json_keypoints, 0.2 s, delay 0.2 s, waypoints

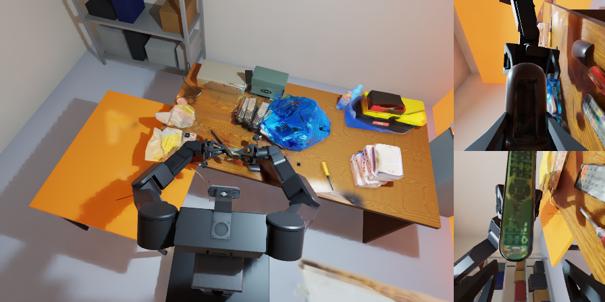R 472 -62 116, -9 99 -12, 15 -10 -98, 69. L 487 30 128, 3 -100 3, 1 -3 -100, 37. Camera -194 -16 1285, 50 2 -86, 8 -100 2
{"right": {"points": [482.7, -180.3, 130.5, 464.9, -57.1, 160.2, 478.1, -66.3, 72.5]}, "left": {"points": [483.6, 150.1, 124.9, 487.1, 29.4, 99.7, 486.7, 31.0, 157.1]}}

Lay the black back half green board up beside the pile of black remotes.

{"right": {"points": [476.3, -168.5, 131.5, 463.7, -45.9, 166.6, 470.0, -52.6, 77.2]}, "left": {"points": [481.4, 148.9, 114.9, 483.0, 28.5, 111.8, 481.7, 29.7, 131.7]}}
